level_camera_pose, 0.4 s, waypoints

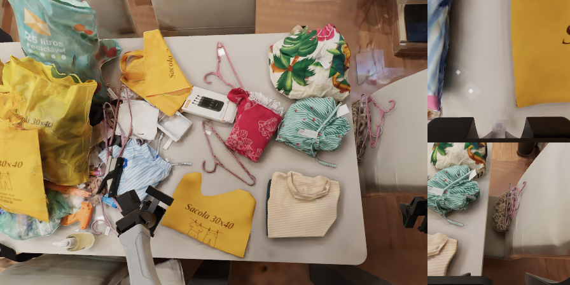R 491 834 10, 0 70 71, 100 -1 1, 74. L -314 1014 -57, -4 100 6, 87 7 -48, 14. Camera 1057, -8 97 24, 100 8 0
R623708252500570571600499501074 L422753236496600506587507452014

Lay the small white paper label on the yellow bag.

R623709252500570571600499501074 L421750237494599510587510452010
